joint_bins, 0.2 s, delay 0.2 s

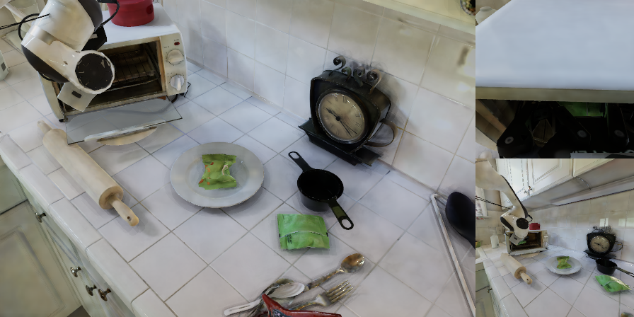R joints 15 28 7 -112 107 144 43, 644 346 104, 40 79 -46, 89 -45 0, 59. Camera 124 -555 659, 59 45 -67, 60 -80 0

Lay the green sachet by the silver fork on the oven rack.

129 128 127 128 129 128 128 73
